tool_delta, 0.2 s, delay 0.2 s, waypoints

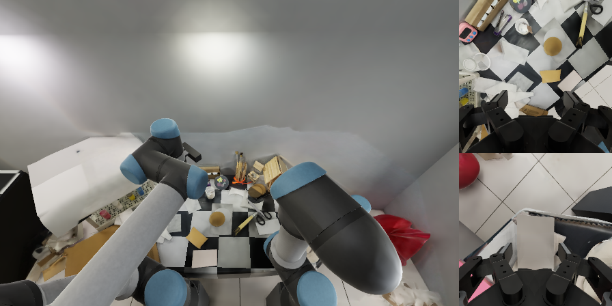R 442 934 345, 0 100 0, -71 0 -70, 71. L -190 661 433, 0 100 -3, 72 -3 -69, 85. Camera 962, -1 74 68, 100 1 0

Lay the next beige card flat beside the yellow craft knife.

R501500504499500500500
